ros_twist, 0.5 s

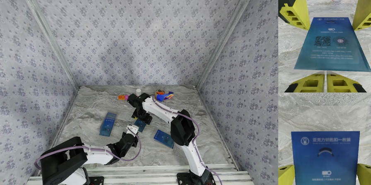R 337 -20 75, 7 -5 -100, -48 -87 1, 75. L 263 29 64, 79 -40 -46, -45 -89 0, 0. Camera -76 25 811, 68 -3 -73, -3 -100 1

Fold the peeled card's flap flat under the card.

right_twist: {linear: {x: 0.000, y: 0.000, z: 0.001}, angular: {x: 0.00, y: 0.00, z: 0.00}}
right_gripper: {position: 0.065}
left_twist: {linear: {x: 0.001, y: 0.002, z: 0.000}, angular: {x: 0.00, y: 0.00, z: 0.00}}
left_gripper: {position: 0.000}
